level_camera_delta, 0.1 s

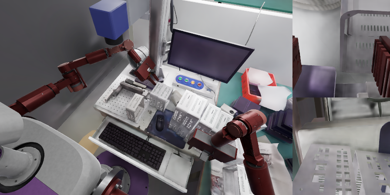R 260 662 147, -2 100 0, -87 -2 50, 92. L 65 672 620, 63 71 -32, -45 0 -89, 40. Camera 789, 0 81 58, 100 0 0

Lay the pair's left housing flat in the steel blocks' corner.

L509508495500502500491
